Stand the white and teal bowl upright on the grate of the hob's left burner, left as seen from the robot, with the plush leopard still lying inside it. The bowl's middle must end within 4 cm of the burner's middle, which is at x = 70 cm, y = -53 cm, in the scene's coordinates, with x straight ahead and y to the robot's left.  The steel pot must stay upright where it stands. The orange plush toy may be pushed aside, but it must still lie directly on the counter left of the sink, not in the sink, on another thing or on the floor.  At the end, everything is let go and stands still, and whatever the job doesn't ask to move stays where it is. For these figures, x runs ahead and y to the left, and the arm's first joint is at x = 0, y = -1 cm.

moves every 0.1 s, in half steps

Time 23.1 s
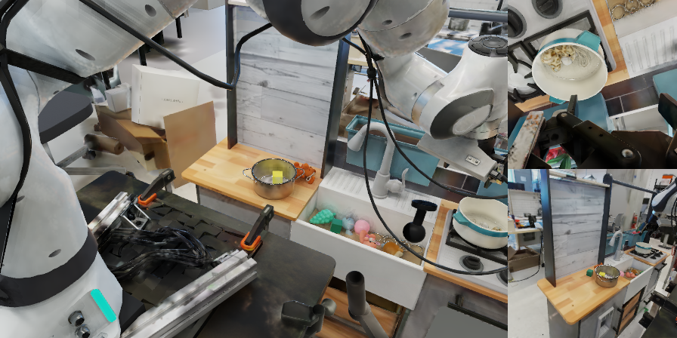C536 R618624412531592523440500580089e507510352

hold
hold
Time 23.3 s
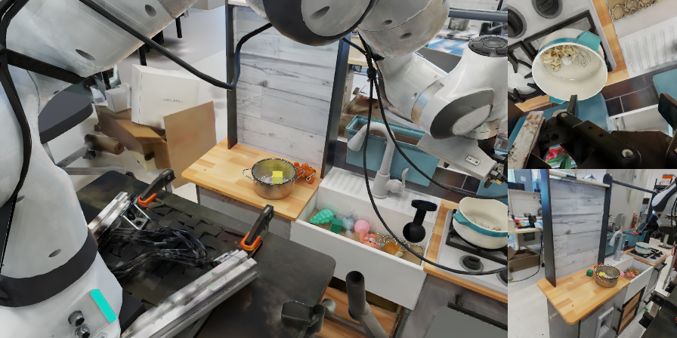C536 R618624412531592523440500580089e507510352

hold
hold
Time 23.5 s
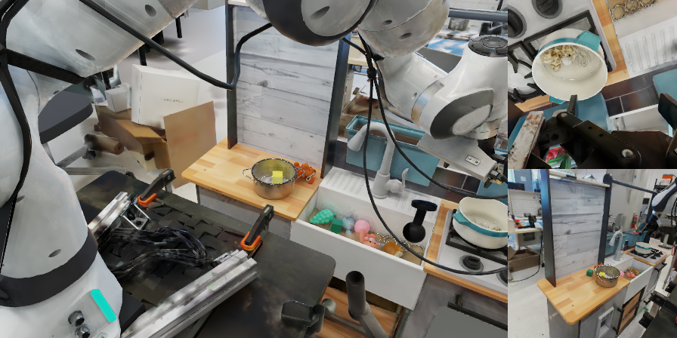C536 R618624412531592523440500580089e507510352

done
